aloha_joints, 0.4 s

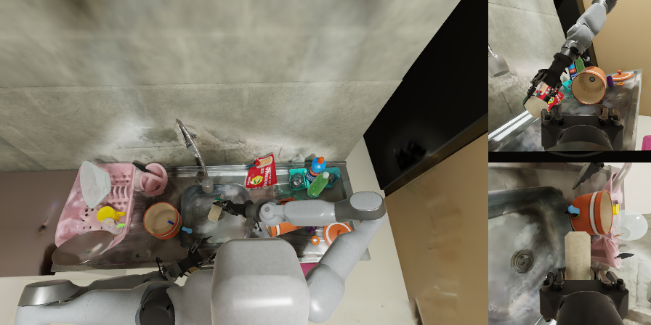R joints 29 44 -93 121 -12 -12 -8, 399 94 252, 32 76 -57, 20 53 82, 48. L joints 118 2 -11 -128 -4 -33 -31, 221 102 259, 56 -82 -14, -81 -51 -27, 72. Camera 31 -9 1378, 47 -3 -88, -4 -100 1
[2.057, 0.035, -0.184, -2.240, -0.072, -0.580, -0.542, 0.80, 0.510, 0.769, -1.627, 2.109, -0.211, -0.210, -0.133, 0.54]

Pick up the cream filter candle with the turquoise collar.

[1.948, -0.332, -0.129, -2.214, -0.508, -0.633, -0.243, 0.81, 0.511, 0.771, -1.624, 2.110, -0.211, -0.211, -0.134, 0.41]
